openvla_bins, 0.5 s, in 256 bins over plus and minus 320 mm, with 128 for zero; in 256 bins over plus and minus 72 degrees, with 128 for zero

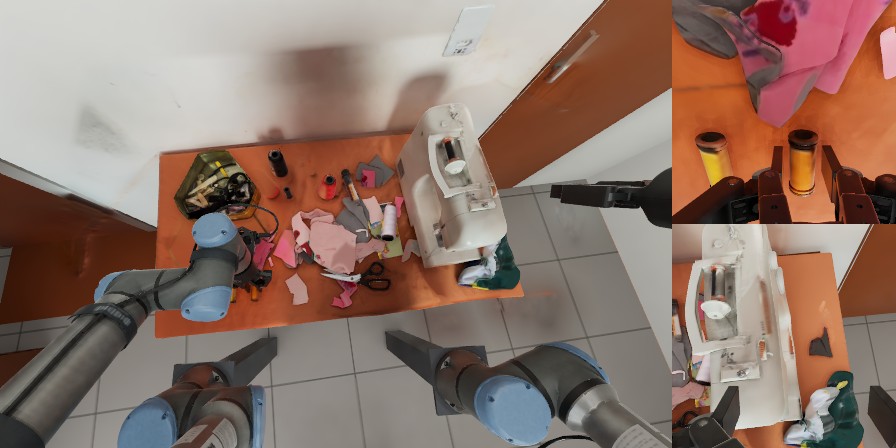R 396 -55 427, -5 -19 98, 100 -3 4, 88. L -237 185 761, 0 57 83, 100 -5 3, 29. Camera 806, 2 -28 -96

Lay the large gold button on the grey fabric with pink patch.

128 128 128 128 128 128 255 128 125 117 128 128 128 86
